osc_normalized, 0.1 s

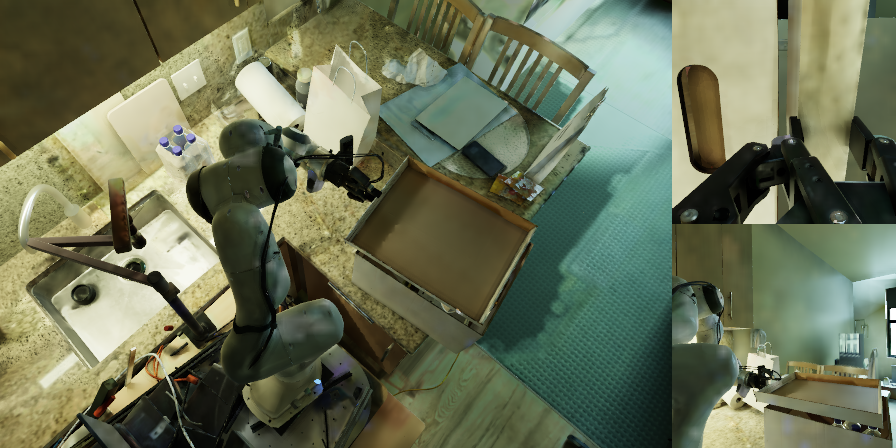R 472 118 432, 10 -100 1, -2 1 100, 38. Camera -88 -205 1489, 35 30 -89, 66 -75 1

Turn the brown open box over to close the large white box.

[-0.016, -0.009, 0.185, 0.093, -0.042, -0.002, 0.99]
